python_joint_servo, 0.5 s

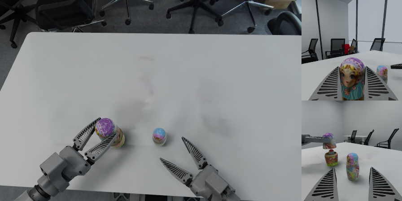R joints -120 -16 4 -125 6 4 36, 352 -61 88, 70 67 -24, 69 -72 0, 99. L joints 118 22 -15 -121 -24 -9 -37, 407 173 154, 79 -60 -11, -60 -80 1, 72. Camera 228 -6 745, 44 4 -90, 3 -100 -3
right.servo_j([-2.100, -0.284, 0.070, -2.189, 0.097, 0.069, 0.626])
right.gripper.move(0.099)
left.servo_j([2.061, 0.392, -0.270, -2.109, -0.416, -0.160, -0.647])
left.gripper.move(0.072)

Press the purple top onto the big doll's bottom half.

right.gripper.move(0.100)
left.servo_j([2.029, 0.384, -0.234, -2.031, -0.390, -0.216, -0.656])
left.gripper.move(0.065)
